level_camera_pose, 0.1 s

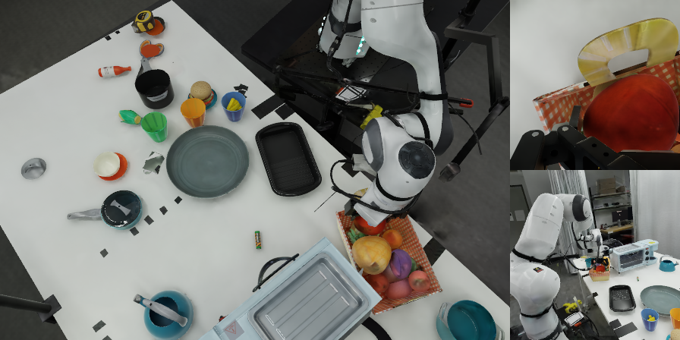R 297 984 365, 0 100 3, 100 0 -5, 86. Camera 1081, 0 89 46, 100 0 0
R574746341500600503600500495086

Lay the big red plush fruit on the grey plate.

R574747341500600500600500494086
